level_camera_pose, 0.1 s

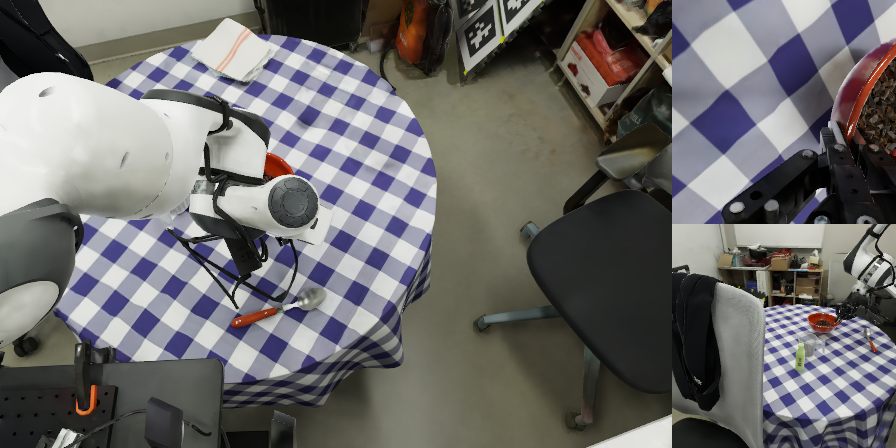R -133 855 457, -23 88 41, -39 -47 79, 6. Camera 931, 0 89 46, 100 0 0
R467714364477588541461453579006

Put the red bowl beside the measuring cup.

R463718368473587541452451573000
